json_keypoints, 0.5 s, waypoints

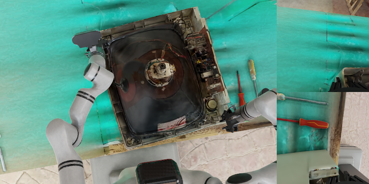R 166 -339 120, -21 17 -96, -97 -13 19, 23. L 571 106 96, 53 -5 -85, 7 -99 11, 22. Camera 253 97 1449, 7 -9 -99, -15 -99 8
{"right": {"points": [191.4, -359.9, 235.7, 186.4, -336.7, 116.1, 145.0, -342.0, 124.4]}, "left": {"points": [507.0, 112.4, 197.2, 572.2, 85.2, 98.0, 569.0, 127.1, 93.4]}}

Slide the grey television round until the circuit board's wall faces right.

{"right": {"points": [170.9, -363.0, 236.7, 154.1, -340.2, 118.6, 118.5, -344.7, 128.7]}, "left": {"points": [506.6, 90.0, 204.5, 573.1, 57.5, 108.2, 572.1, 94.3, 102.3]}}
